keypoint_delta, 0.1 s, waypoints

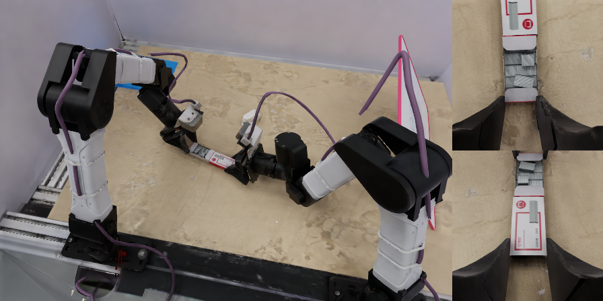R 15 686 403, -85 30 43, 46 1 89, 36. L -99 685 463, 64 68 -37, -50 0 -87, 33. Camera 711, 0 84 54, 100 0 0

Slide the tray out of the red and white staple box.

R514501492504505505500505496 L495499508495507505490508495
